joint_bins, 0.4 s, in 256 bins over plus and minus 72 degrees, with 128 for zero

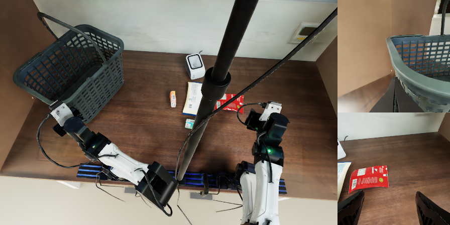R joints -15 26 23 -22 -2 1, 246 -306 198, 88 -20 -42, -22 -97 -1, 65. L joints 61 31 15 16 6 1, 157 490 264, 57 82 0, 82 -57 0, 0. Camera -191 47 913, 50 3 -87, 7 -100 1

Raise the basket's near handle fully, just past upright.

128 128 128 128 128 128 173 128 128 128 128 128 128 0
